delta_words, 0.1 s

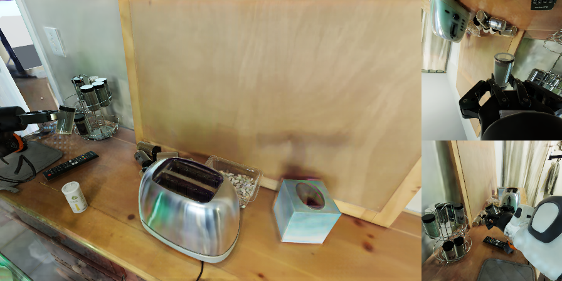R -448 331 585, 94 1 33, -31 35 88, 42. Camera 536, 3 57 82, 100 -5 0

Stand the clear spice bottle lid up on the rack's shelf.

R left 30 up 15 away 25 tipaway 8 ccw 1 tipright 2 close 40
